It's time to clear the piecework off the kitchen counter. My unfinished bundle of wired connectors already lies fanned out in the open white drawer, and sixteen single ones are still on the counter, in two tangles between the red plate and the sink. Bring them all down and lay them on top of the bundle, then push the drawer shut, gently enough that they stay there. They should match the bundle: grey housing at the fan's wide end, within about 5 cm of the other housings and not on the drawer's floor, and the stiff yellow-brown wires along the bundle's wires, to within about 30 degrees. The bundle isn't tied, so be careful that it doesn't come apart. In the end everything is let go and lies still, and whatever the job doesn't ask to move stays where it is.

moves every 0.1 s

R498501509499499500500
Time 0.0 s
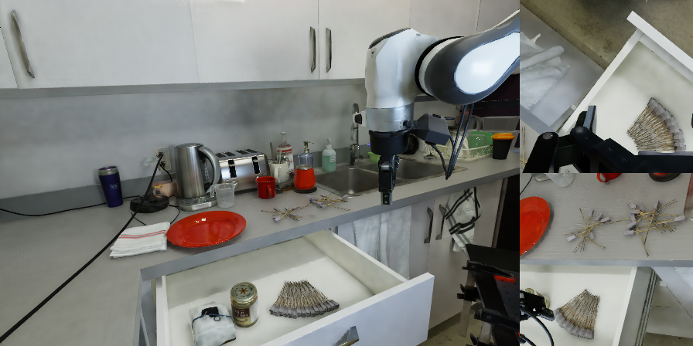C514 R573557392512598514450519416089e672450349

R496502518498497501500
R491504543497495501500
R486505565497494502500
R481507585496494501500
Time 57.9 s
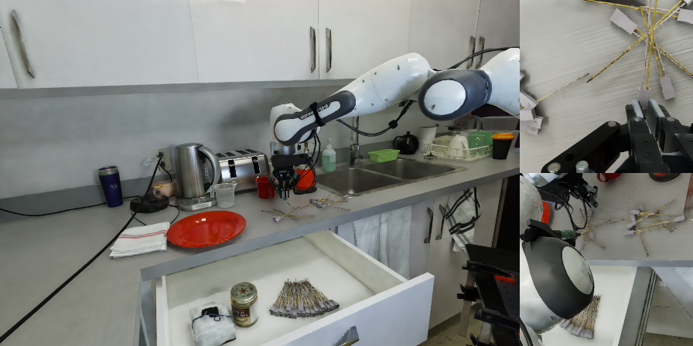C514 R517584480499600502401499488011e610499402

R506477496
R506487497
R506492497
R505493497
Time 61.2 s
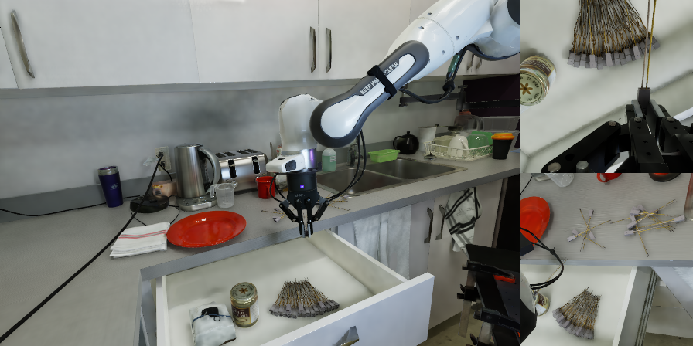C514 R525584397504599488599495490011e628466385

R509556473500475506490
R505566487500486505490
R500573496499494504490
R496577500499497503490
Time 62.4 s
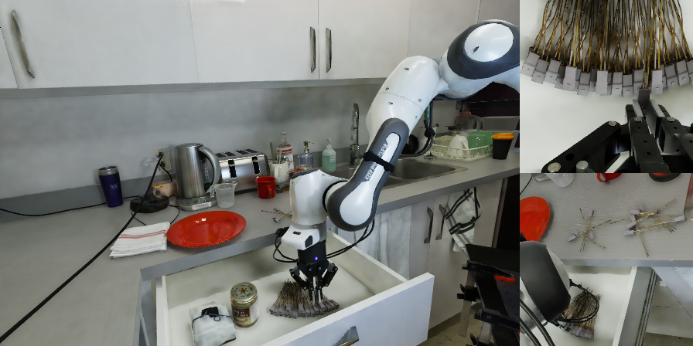C514 R529628393503599487600498508011e614485395

R490519501501502502490
R491517501
R492516501
R492515501501501503490
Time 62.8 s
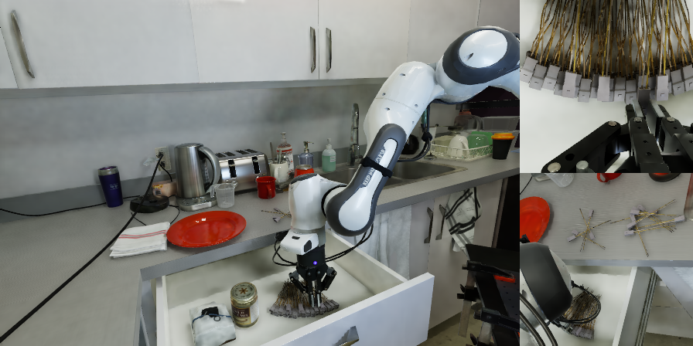C514 R528631393503599487600498508011e612488396

R493512500501501503490
R493510500501501503490
R493509500501502502490
R493508500501502502490
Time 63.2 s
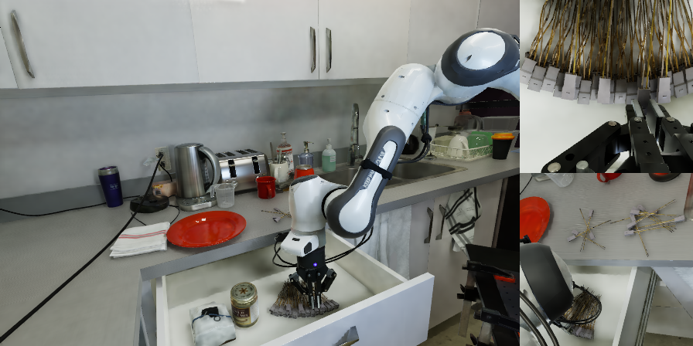C514 R528632393503599487600498508011e612488396

R493508500
R494507500
R496505500
R498503501
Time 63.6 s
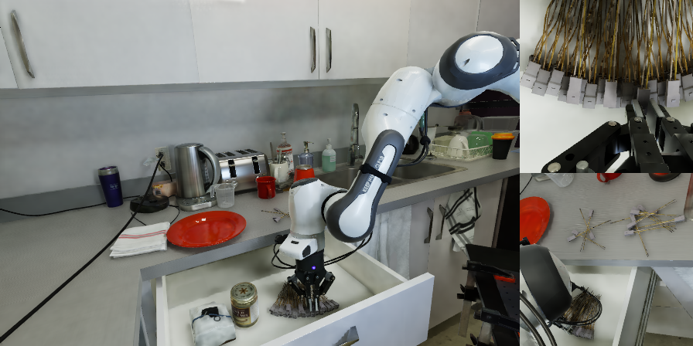C514 R526634393501599488600499507011e611490396

hold
hold
hold
hold
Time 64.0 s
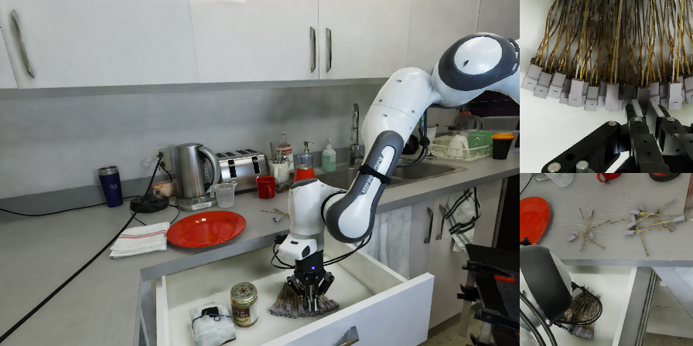C514 R526634393501599488600500507011e610490396

hold
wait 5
R501498499500500500514
R501498499500500500511
R501497499500500500511
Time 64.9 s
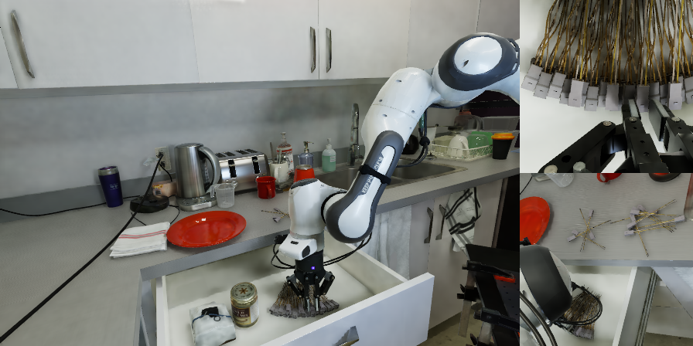C514 R526634393501599488600500507020e610490396

R501495499
R501486499
R501476499
R502452499500504500500
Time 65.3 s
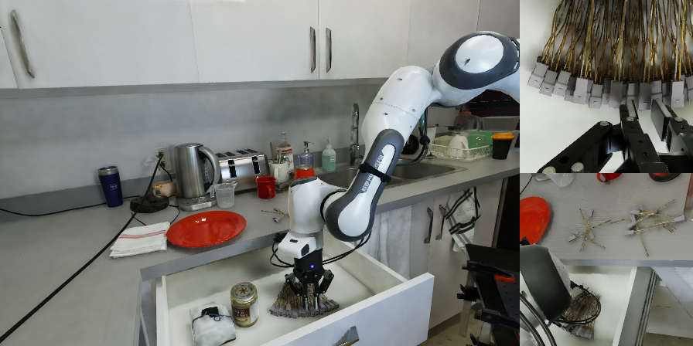C514 R525632394500599489600501506022e611488395

R505431499501509498500
R509411499501514497500
R513399499502518496500
R513396506503520496500
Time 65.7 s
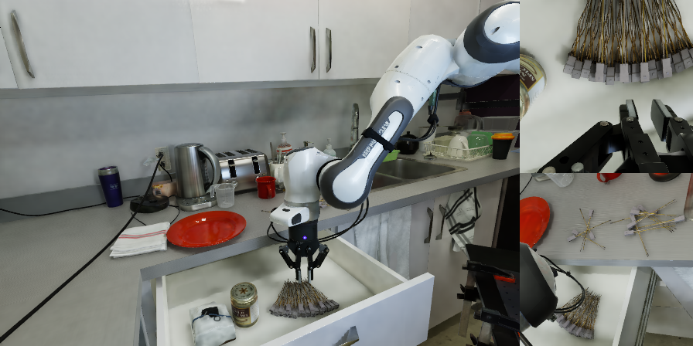C514 R522609395498600491600501493022e618477391

R512398513503521496500
R506412532502522496507
R498426548501523496507
R487449566501523497509
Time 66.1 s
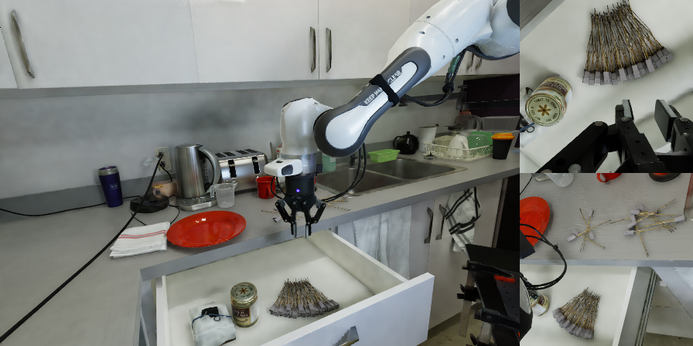C514 R521582406499600497596500471029e627467385

R478469577500523497500
R472491583499523498506
R466506585499522498500
R465522581499521498500
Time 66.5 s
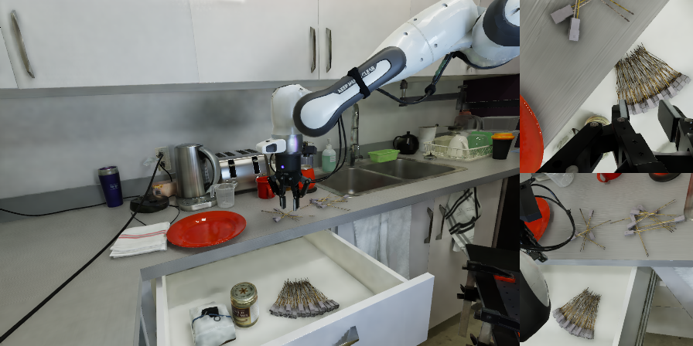C514 R516575431498600500587501450035e624472390

R464532575499519498500
R469540556499515498500
R473544540500512498500
R480538522500507498500
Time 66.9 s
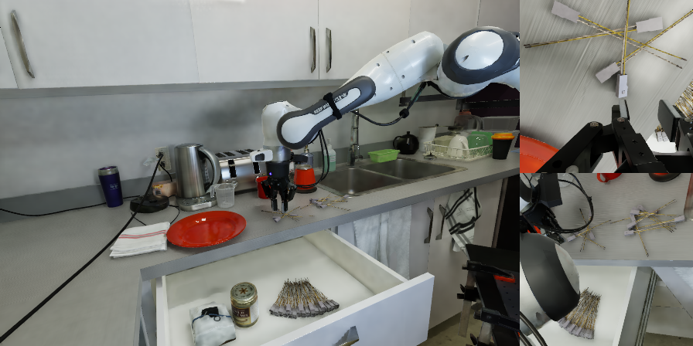C514 R510586448499600500578501437035e615486398

R485529511500504498500
R489516505
R493506503
R495500502
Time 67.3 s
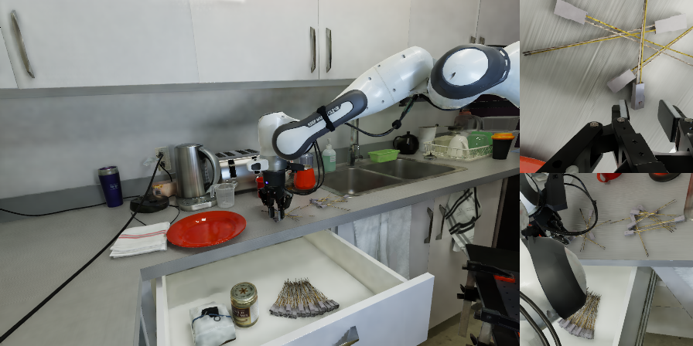C514 R507592450499600500576501435035e612492400

R497499502
R498500501
hold
R499502500
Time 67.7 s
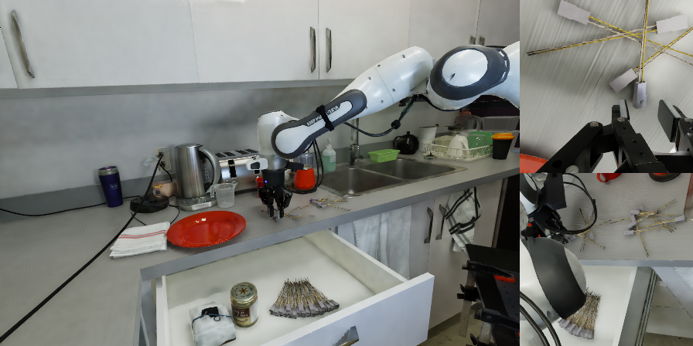C514 R507591450500600500576500435035e611493400

R499502500
hold
hold
hold
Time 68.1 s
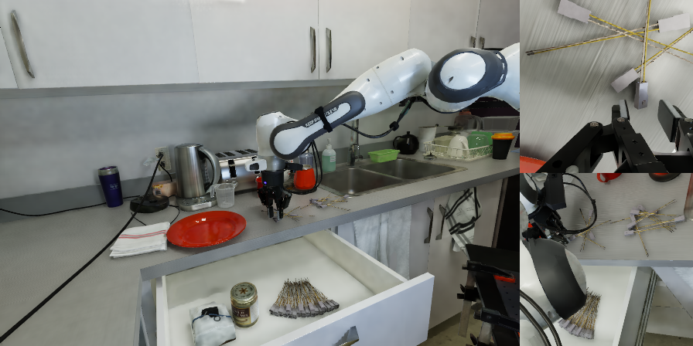C514 R507592450501600500576500435035e611494400

hold
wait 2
R501505500
R502511500
R501512500
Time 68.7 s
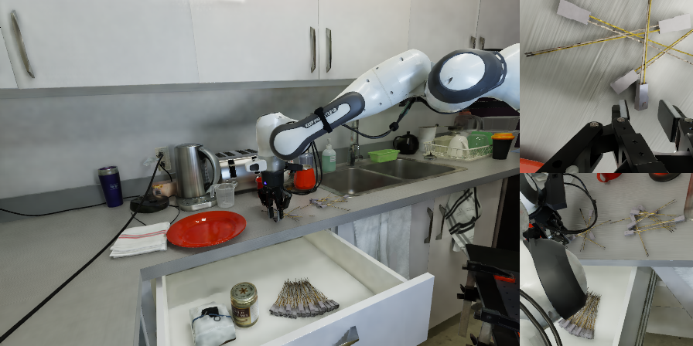C514 R507593450501600500576499435035e610495400

R501512500
R499508500
R498505501
R497502501
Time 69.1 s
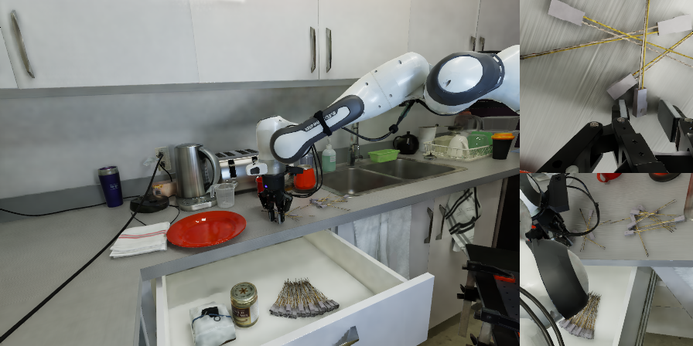C514 R508595450502600499576498435035e610496400

R497501501
R497501501501499502488
R497501501501499502488
R497501501501499502475
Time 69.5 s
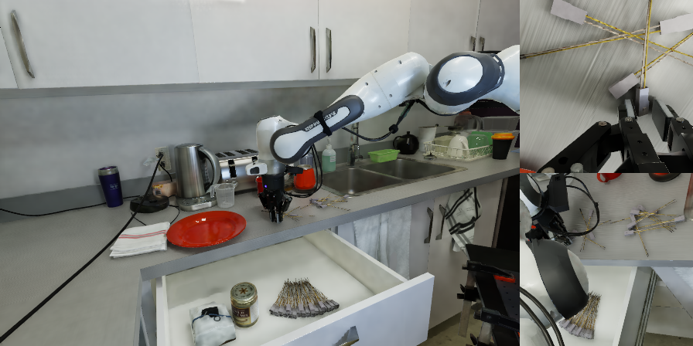C514 R507595450501600500576499435023e610496400

R498502500500499501484
R500502499500499501477
R500502499500499501485
R501498499500499500487
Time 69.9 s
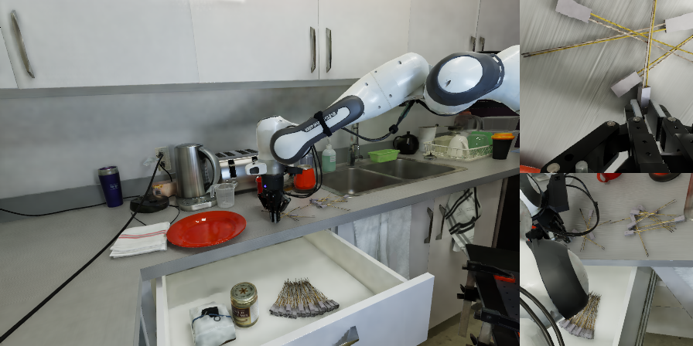C514 R506595451500600500576500435012e610496400

R502494498500499500487
R502484498500499500487
R502473498
R502461498
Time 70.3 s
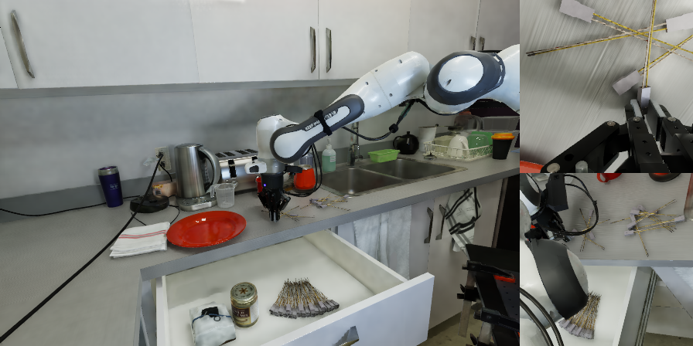C514 R505593451499600501576501435012e610495400

R503452498
R506456496
R506463495498500498490
R507476495497500498490
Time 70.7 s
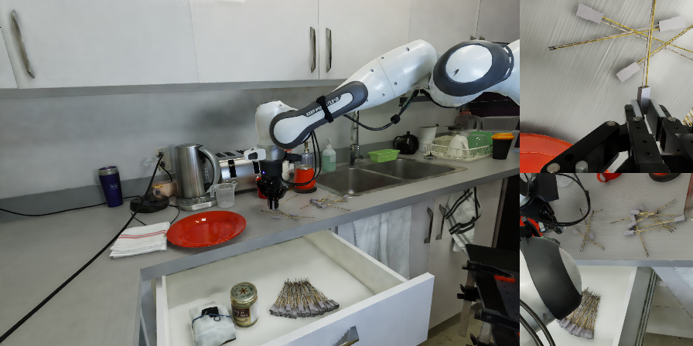C514 R505583451498600503576503435012e612491399

R506485495497500498490
R505491495496500498490
R505492495496500498490
R504492495497500498490
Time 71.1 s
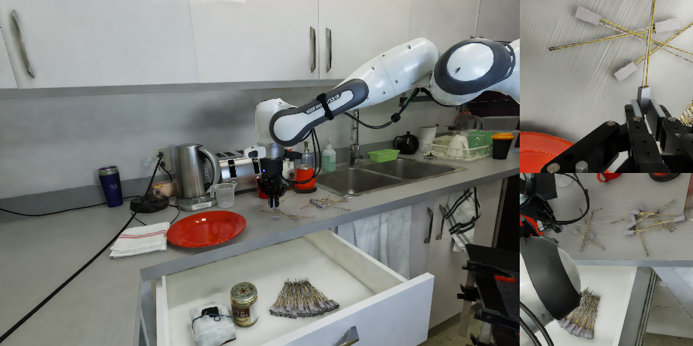C514 R506582451499600503576502435012e612490398

R503492495497500499490
R502493496497500500490
R501495497
R502496498
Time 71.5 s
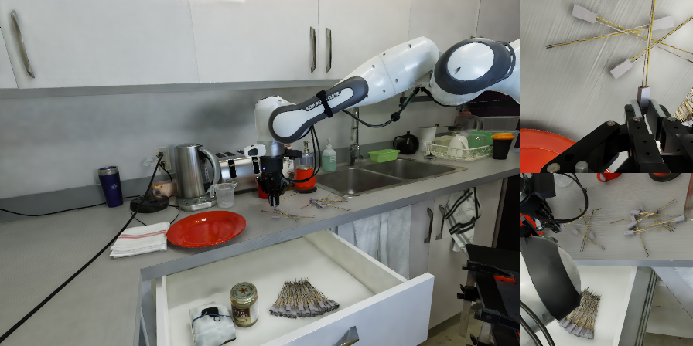C514 R506580450500600501576500435012e612490398

R502498499
hold
hold
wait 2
R502501490500495499490
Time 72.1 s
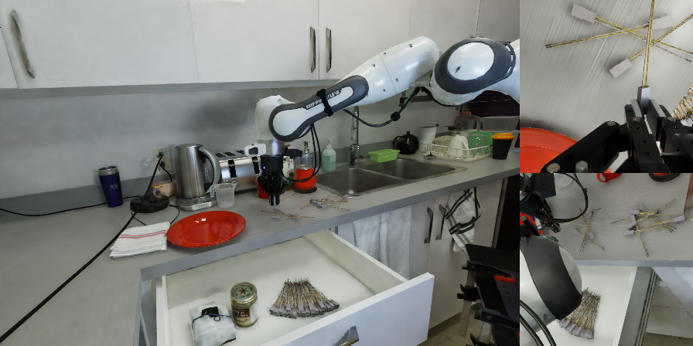C514 R506579450500600500576500435012e613490399

R504501482499490500490
R508501459499485500490
R512500441498482500490
R516499424499479501490
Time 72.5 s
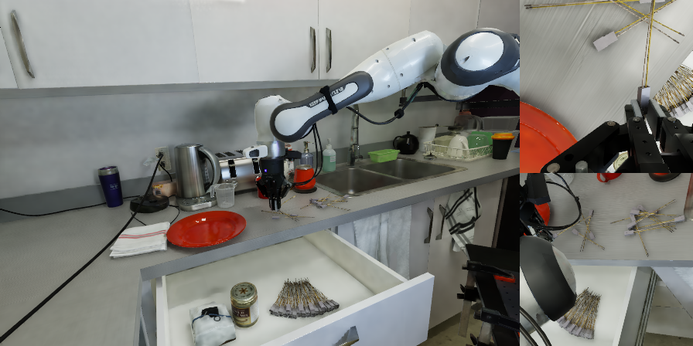C514 R507580438501600496585497447012e614486396

R519499414499478502490
R523500410499477502490
R526501410500477502490
R526510413500478503490
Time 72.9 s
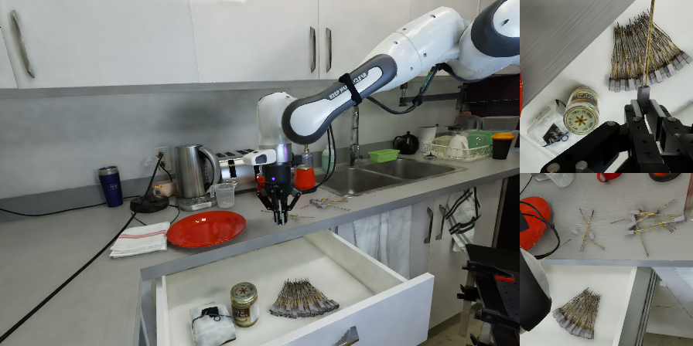C514 R510580410501600493595497469012e619475389

R525518416500479503490
R521542434500481504490
R517562451500482504490
R510580478500488503490
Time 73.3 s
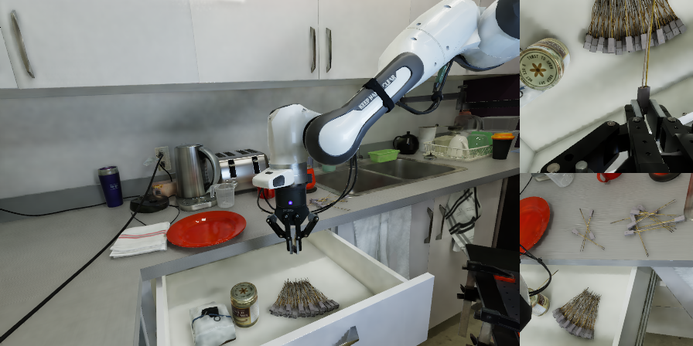C514 R516590388502600491599497488012e621472385

R503591498501493503490
R493591514501496503490
R486589521501498503490
R483576519501498503490
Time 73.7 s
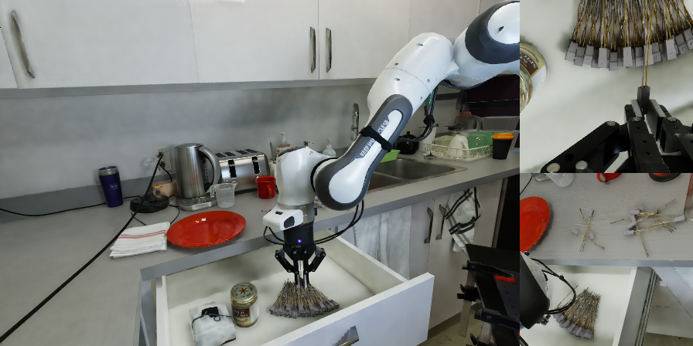C514 R519615390502600490600497492012e614481390

R479564516502499503490
R479547511502499503490
R480535507503498503490
R483525505503498503490
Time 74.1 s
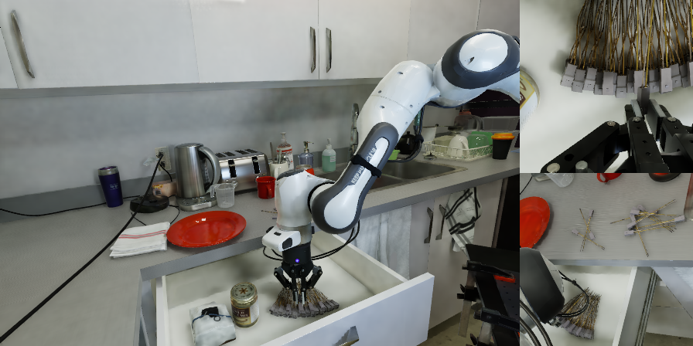C514 R518628392502599490600497492012e609490393

R485520504503499503490
R486516504503499503490
R488515505503499502490
R488513505503499502490
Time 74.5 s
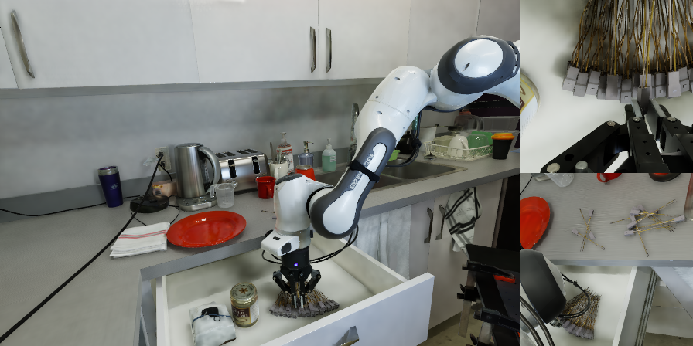C514 R517630392502599490600498492012e608492393

R489511504503499502490
R489510504503499502490
R490509504503499502490
R490509504503499502490
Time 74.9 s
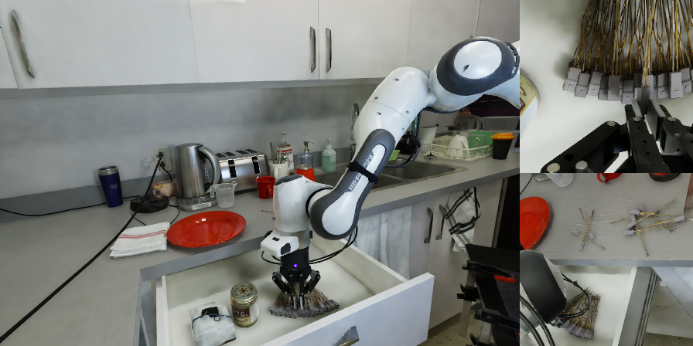C514 R516631392502600490600498492012e607493393

R490509504503499502490
R491509503502500502490
R493507501
R496504501
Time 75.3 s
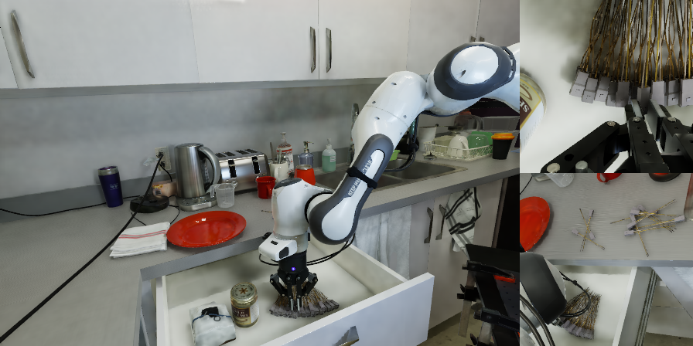C514 R514633393500600492600499494012e606495393

R498501501
hold
R501497500
R501498500
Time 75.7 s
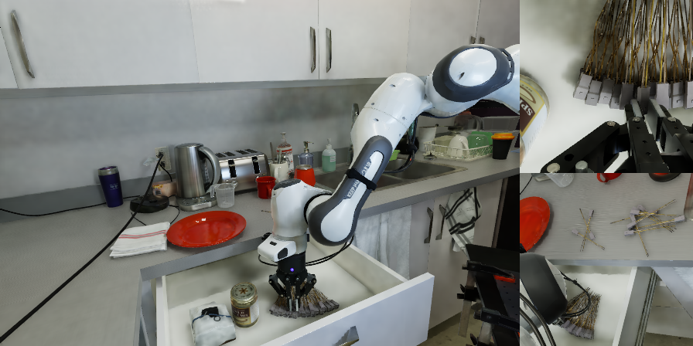C514 R514633393500600492600500493012e605495393

R502498500
R502498500
R502498499
R502498499
R502498500
R502498500
R502498499500500500514
R502497500500500500511
R502496500500500500511
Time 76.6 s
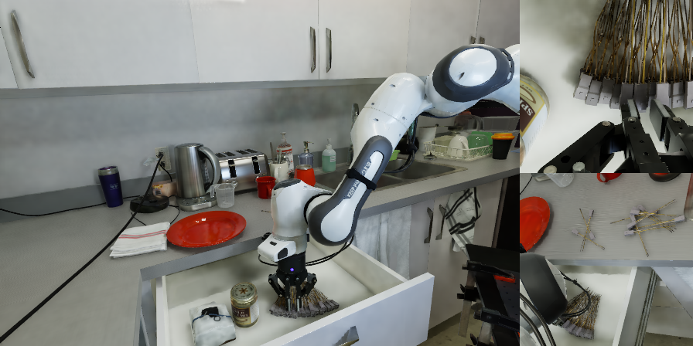C514 R514633394500600492600500493021e606495393

R502495500
R502486499
R503478499
R504457498500510499500
